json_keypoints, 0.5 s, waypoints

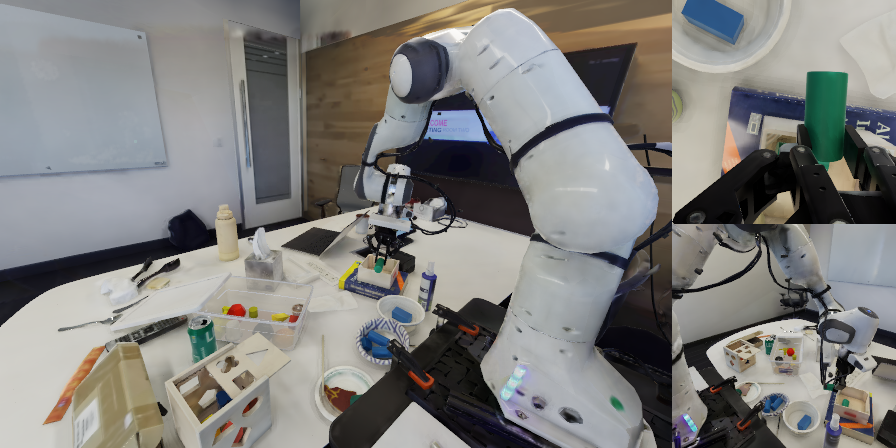R 503 -237 159, -2 18 -98, 87 48 7, 29. Camera -20 493 610, 68 -65 -34, -68 -73 3
{"arm": {"points": [504.7, -258.3, 277.1, 481.3, -248.7, 157.3, 523.9, -225.1, 160.8]}}

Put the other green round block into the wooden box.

{"arm": {"points": [566.6, -356.9, 261.4, 566.7, -329.1, 144.2, 585.1, -322.2, 147.6]}}
